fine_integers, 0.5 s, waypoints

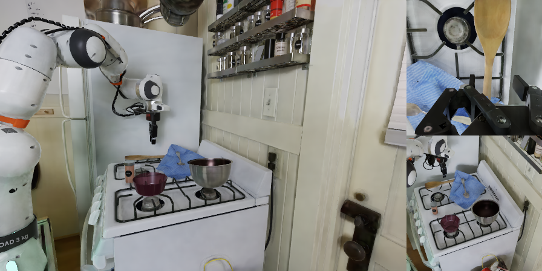R 565 350 122, -3 2 -100, 32 95 0, 61. Camera 76 -655 358, 63 75 -18, 77 -64 3
56481,34964,12214,-5054,-30651,-163,6092

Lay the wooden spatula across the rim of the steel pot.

56323,34037,12550,-5261,-30912,70,6033
